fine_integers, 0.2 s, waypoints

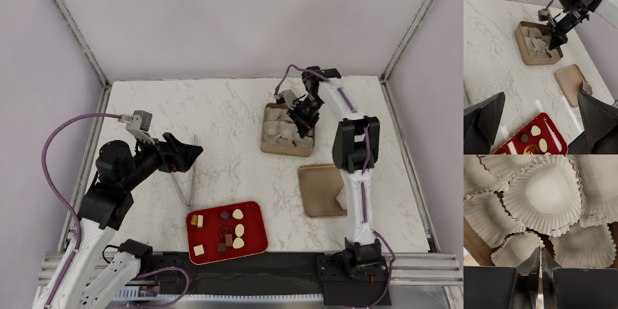R 451 -201 43, -4 33 -94, 83 -52 -21, 2. L 243 154 303, 79 -58 -20, -41 -74 53, 87. Camera -160 11 969, 49 3 -87, 1 -100 -3
45120,-20131,4251,-24879,-13394,-1767,172,24288,15400,30287,20002,-693,13429,8700

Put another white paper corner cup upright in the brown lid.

44197,-19989,12603,-24978,-13343,-3205,16,24288,15400,30289,19994,-700,13441,8700
